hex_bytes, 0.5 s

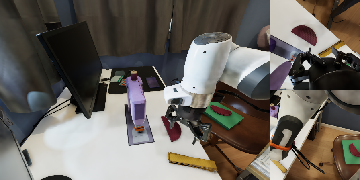R 171 393 280, -1 100 -1, 67 -1 -74, 89. Camera 460, -1 55 83, 100 2 0

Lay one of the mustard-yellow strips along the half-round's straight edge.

74495F7E98027FDC9D000
